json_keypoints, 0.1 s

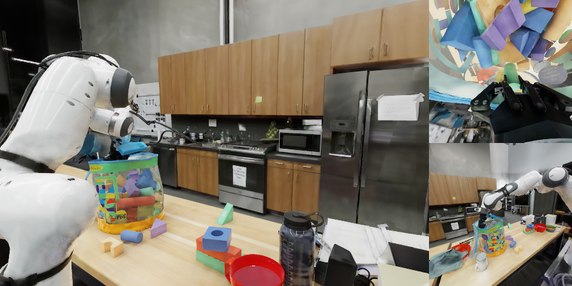R 556 504 214, 2 38 -93, -100 3 -1, 32. Camera -173 -478 490, 86 50 -14, 50 -87 -3
{"arm": {"points": [553.1, 459.1, 324.9, 581.7, 503.6, 214.0, 529.5, 505.0, 213.4]}}

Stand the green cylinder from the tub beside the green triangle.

{"arm": {"points": [541.0, 429.3, 399.3, 556.7, 472.9, 288.1, 536.8, 475.3, 288.1]}}
